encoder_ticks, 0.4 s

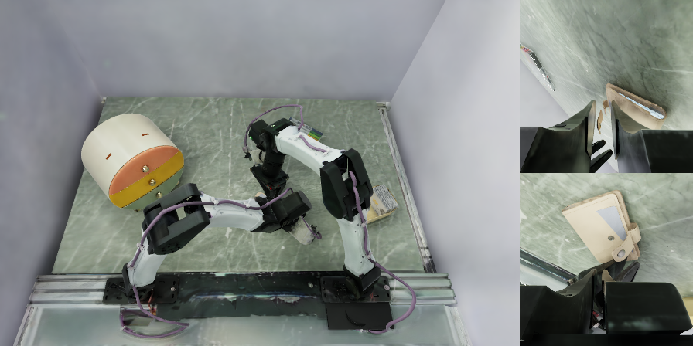R joints 35 123 100 -73 -15 -1, 263 -65 69, -23 16 -96, 54 -80 -26, 6. L joints -69 118 74 -11 -19 66, 258 -104 32, 50 -38 -78, -61 48 -63, 19. Camera -180 10 948, 52 -4 -85, -1 -100 4
2446,3448,3188,1215,1877,2037,6,1267,3388,2885,1918,1833,2802,19

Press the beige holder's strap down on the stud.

2463,3452,3229,1237,1997,2016,0,1272,3398,2886,1894,1844,2794,20
